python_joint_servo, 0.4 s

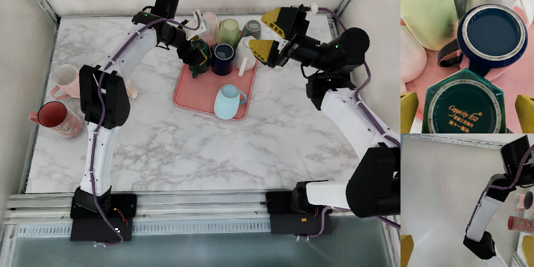R joints 3 83 53 48 -67 98, 362 -135 351, 35 93 12, 17 6 -98, 93. L joints -21 142 128 -45 34 42, 513 -4 103, 19 -68 -70, -96 -28 1, 82. Camera -34 7 810, 32 -1 -95, -2 -100 0
right.servo_j([0.058, 1.450, 0.926, 0.838, -1.162, 1.714])
right.gripper.move(0.093)
left.servo_j([-0.371, 2.472, 2.236, -0.782, 0.588, 0.731])
left.gripper.move(0.082)

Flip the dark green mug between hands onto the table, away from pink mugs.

left.servo_j([-0.375, 2.476, 2.214, -0.758, 0.563, 0.711])
left.gripper.move(0.083)
